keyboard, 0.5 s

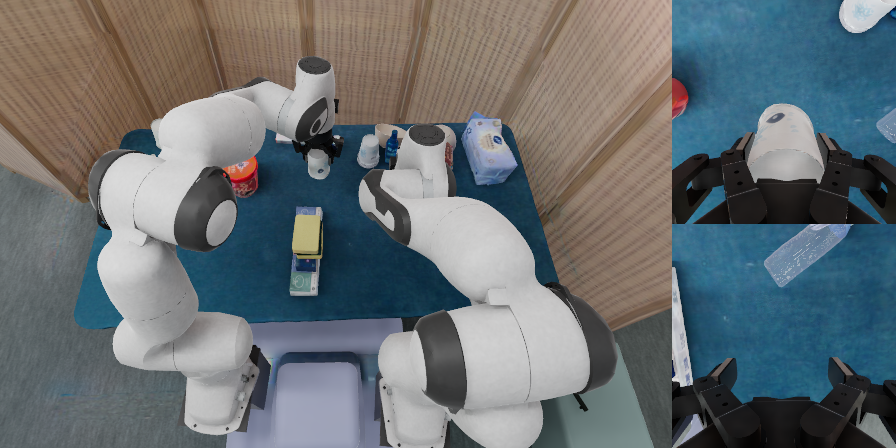R 182 930 523, 0 100 0, 100 0 -3, 85. L -36 926 710, 0 100 2, 99 0 -13, 56. Camera 1141, 1 88 48, 100 -1 0

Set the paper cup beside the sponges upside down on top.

R> x1 L> a17 f1 s124
